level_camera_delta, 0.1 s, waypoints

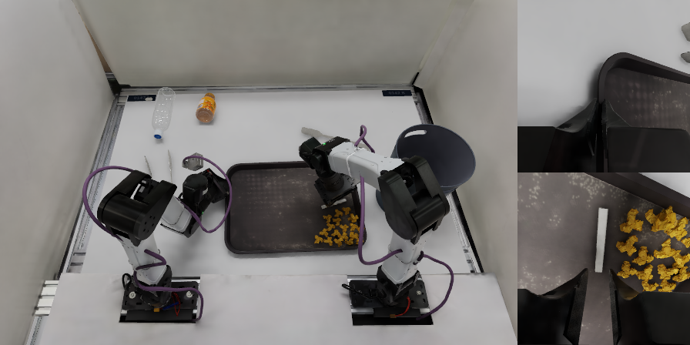R 192 904 447, 35 93 9, 38 -5 -93, 22. L -123 924 523, 30 41 86, 79 -62 3, 7. Camera 945, -2 86 52, 100 2 0

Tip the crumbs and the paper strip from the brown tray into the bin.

R495475485493470490505 L500504498499501501493
